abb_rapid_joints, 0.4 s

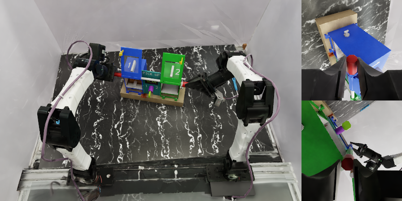R joints 0 113 92 -83 -54 110, 350 -145 194, -15 81 -56, -85 19 50, 23. L joints -11 97 86 -46 -4 -89, 424 197 200, 55 -4 -83, 81 -19 55, 18. Camera -184 18 967, 51 1 -86, -2 -100 -3
T_ROB_R: MoveAbsJ [0.2,113.5,92.1,-83.0,-54.4,109.9], vmax, fine, tool0;
T_ROB_R: g_MoveTo 22.8;
T_ROB_L: MoveAbsJ [-11.3,96.7,85.8,-46.0,-3.9,-88.7], vmax, fine, tool0;
T_ROB_L: g_MoveTo 17.6;

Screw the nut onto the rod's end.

T_ROB_R: MoveAbsJ [0.2,113.5,91.8,-82.6,-54.4,110.0], vmax, fine, tool0;
T_ROB_R: g_MoveTo 39.8;
T_ROB_L: g_MoveTo 5.2;
